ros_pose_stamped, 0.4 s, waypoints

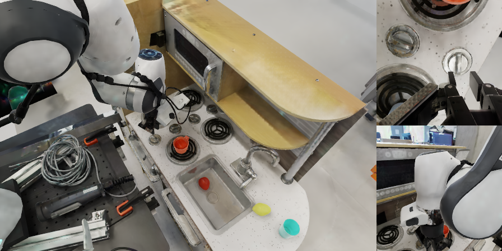R 496 138 136, -7 -1 -100, -90 -44 7, 25. Camera 329 -398 912, 30 51 -81, 86 -51 0
pose: {position: {x: 0.4956, y: 0.1377, z: 0.1358}, orientation: {x: 0.848, y: -0.529, z: -0.029, w: 0.021}}
gripper: {position: 0.0254}

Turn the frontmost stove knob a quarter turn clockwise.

pose: {position: {x: 0.4995, y: 0.1406, z: 0.0978}, orientation: {x: 0.849, y: -0.528, z: -0.028, w: 0.022}}
gripper: {position: 0.0261}
